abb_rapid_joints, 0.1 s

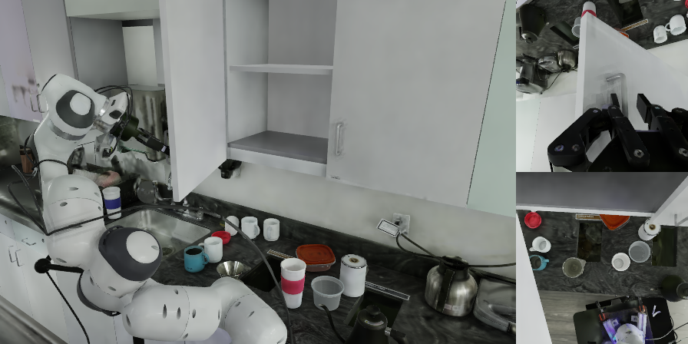R joints -36 -63 52 -84 3 73 55, 229 322 601, 57 -57 -59, 71 70 0, 31. Camera -708 -267 887, 90 30 -31, 31 -95 0
MoveAbsJ [-36.5,-63.3,51.9,-84.4,2.8,73.1,55.1], vmax, fine, tool0;
g_MoveTo 31.3;

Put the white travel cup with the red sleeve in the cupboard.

MoveAbsJ [-37.1,-62.8,52.1,-82.9,2.9,72.3,55.1], vmax, fine, tool0;
g_MoveTo 30.6;
